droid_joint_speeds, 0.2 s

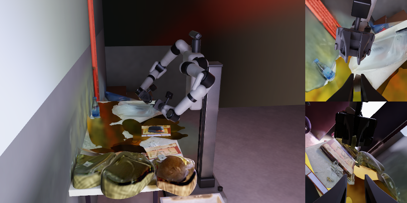R joints -39 27 -70 -74 -4 -63 -18, 326 105 203, -27 96 0, 67 19 72, 21. L joints 7 94 -29 -115 4 -69 -4, 286 185 216, 28 -96 -2, -78 -21 -58, 8. Camera 480 1865 840, -9 -93 -34, -100 10 0

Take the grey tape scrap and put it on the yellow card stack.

[0.00, 0.00, 0.02, 0.04, 0.02, -0.04, -0.02, 0.76, -0.01, 0.02, 0.00, 0.00, 0.02, -0.01, 0.00, 0.96]
